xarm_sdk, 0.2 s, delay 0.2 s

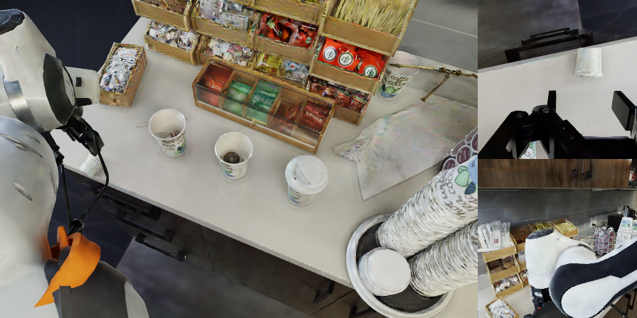R 404 413 142, 0 1 -100, 14 99 1, 62. Camera 196 -82 848, 41 22 -88, 46 -89 0
arm.set_servo_cartesian([403.7, 412.6, 141.6, 179.4, -0.3, 171.7])
arm.set_gripper_position(593)

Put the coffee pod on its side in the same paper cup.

arm.set_servo_cartesian([401.5, 425.8, 141.3, 180.1, -0.2, 171.5])
arm.set_gripper_position(595)
